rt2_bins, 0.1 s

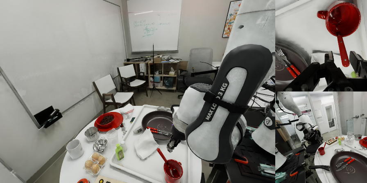R 407 92 199, 22 -9 -97, 44 90 1, 35. Camera 418 462 681, 30 -84 -45, -95 -30 -9

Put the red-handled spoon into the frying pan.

0 128 128 128 128 128 128 156
